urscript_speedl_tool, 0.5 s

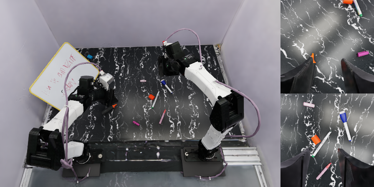R 130 767 581, -23 79 57, 97 12 22, 51. L -143 837 470, 67 56 49, 70 -23 -68, 50. Camera 970, 0 86 51, 100 0 0

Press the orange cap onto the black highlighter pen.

speedl(in_tool([-0.051, -0.057, 0.105, 0.04, -0.55, -0.48]), a=5) # right
rq_move(135) # right
speedl(in_tool([-0.136, -0.048, -0.028, 0.00, -0.02, 0.28]), a=5) # left
rq_move(134) # left
